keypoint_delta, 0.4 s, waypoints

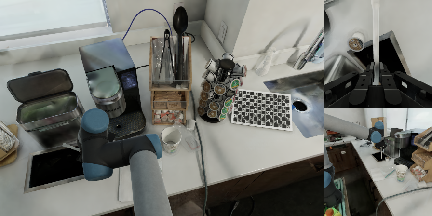R -309 759 351, -40 91 9, -22 0 -98, 8. Camera 912, 0 80 59, 100 1 0

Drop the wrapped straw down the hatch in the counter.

R384530506485494487491495502
